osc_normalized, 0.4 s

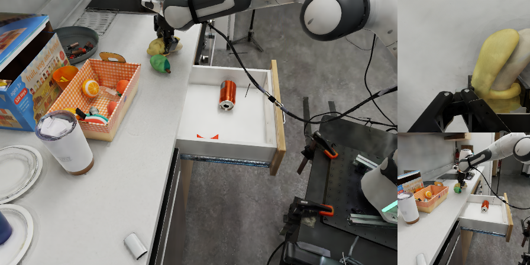R 834 -239 220, 30 -10 -95, -79 54 -30, 52. Camera 341 538 809, 26 -58 -77, -91 -40 0

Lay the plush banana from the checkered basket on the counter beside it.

[0.000, 0.000, 0.000, 0.002, 0.000, -0.001, -0.94]
